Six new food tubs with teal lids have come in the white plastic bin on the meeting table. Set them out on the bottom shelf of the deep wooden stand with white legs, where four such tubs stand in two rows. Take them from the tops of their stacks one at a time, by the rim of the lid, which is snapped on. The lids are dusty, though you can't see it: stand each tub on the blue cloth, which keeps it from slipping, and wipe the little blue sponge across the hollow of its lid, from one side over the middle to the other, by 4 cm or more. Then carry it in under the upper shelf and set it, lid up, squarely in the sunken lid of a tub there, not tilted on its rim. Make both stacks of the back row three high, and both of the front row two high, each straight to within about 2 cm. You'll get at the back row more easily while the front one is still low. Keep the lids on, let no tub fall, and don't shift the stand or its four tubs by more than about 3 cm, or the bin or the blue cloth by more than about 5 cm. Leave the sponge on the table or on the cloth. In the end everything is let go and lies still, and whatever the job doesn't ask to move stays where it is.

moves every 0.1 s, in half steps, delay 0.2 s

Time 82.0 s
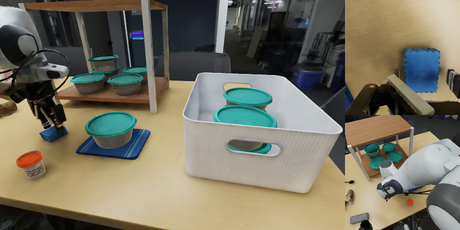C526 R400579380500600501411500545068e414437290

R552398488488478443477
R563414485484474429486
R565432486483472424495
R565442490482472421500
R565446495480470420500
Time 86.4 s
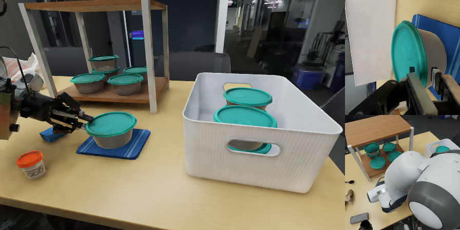C526 R438566370592540502460592499028e409444303

R496496500
R498496499
R501496498
R501496498501500498472
R501496498501500498472
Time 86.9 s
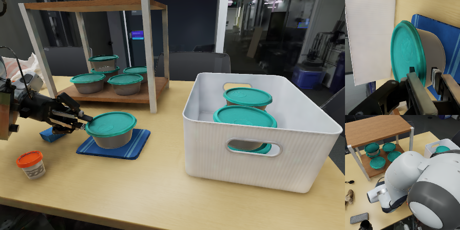C526 R438566370591540502460591499028e409444303

R501496498501500498475
R501496498501500498484
R501496498501500498488
R500496500501500498488
R500496500503500499488
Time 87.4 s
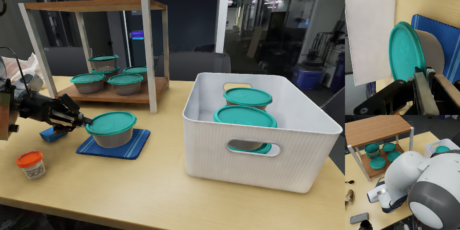C526 R438566369591540502460591499012e409444303

hold
hold
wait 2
R498466503
R496430507
R492382523500488500490
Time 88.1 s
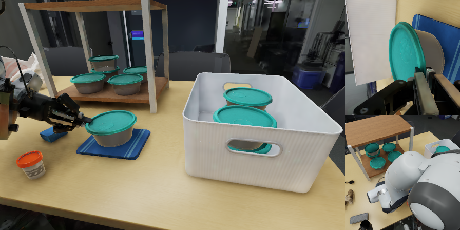C526 R438565369592540502460592499012e409443301

R486346533496476500490
R476336546496464500490
R470344557495454502490
R454376575496448500490
R440406590496446500490
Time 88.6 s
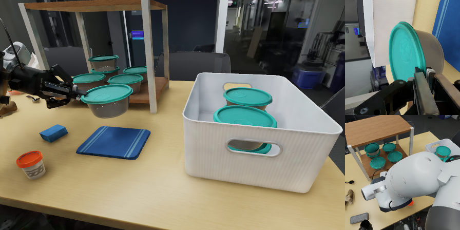C526 R435543378591539514462592496012e407437287

R432440606496446500490
R427462618494448499490
R448480629494452499490
R466490639494454499490
R503508646493460501490
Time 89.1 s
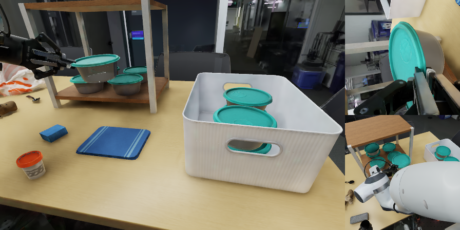C526 R424526395582537545466593485012e406433274

R532522651492462502490
R553532656492466502490
R562538656492466502490
R562540659492466502490
R560540659494466503490
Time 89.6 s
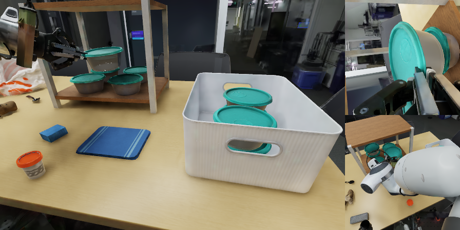C526 R425524418567536565473593477012e410435281

R561540660495464502490
R561540662496464503490
R559540657497468505490
R556542653497470505490
R545542640499476506490
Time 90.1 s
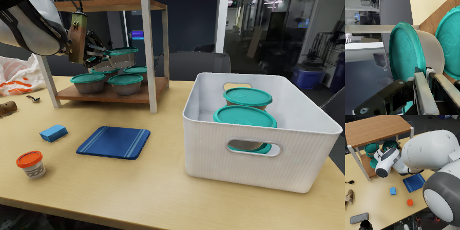C526 R437528442552536577481593469012e418441297

R536542628499482506490
R527542611499488506490
R520542599500492504490
R514534574499494502490
R507530552
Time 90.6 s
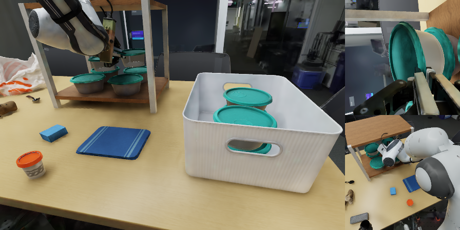C526 R446532461543537582483593467012e426450310

R505528537
R501526528
R501528523
R500530521
R500528521
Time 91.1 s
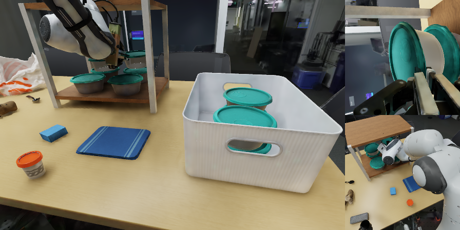C526 R447535466542537583482593467012e428455316

R500522521
R500518521
R500516521
R501516519
R501516519
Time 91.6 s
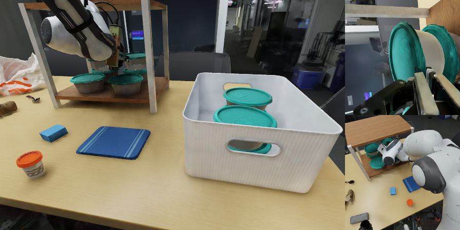C526 R447536466542538583483593466012e428456316

R500516516
R499512513
R501506507
hold
hold
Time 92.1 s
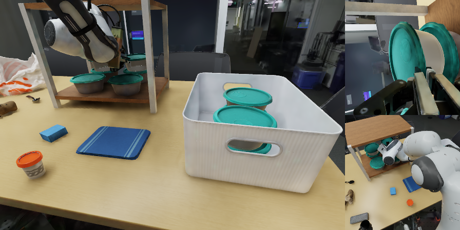C526 R447539469540538583483592466012e429458318

R499496497
R499498497
R500498496
R500498496
R500498496
R500498496
R500498496
R500498496
R500498496
R500498496
R500498496
R500498496
R500500496
R500500496
R500500496
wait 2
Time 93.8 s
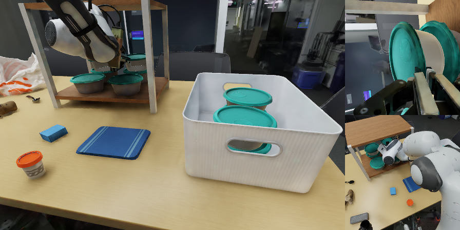C526 R447538469540538583483592466012e429458319

hold
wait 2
R501506498
R502508497
R502510497
R503510499
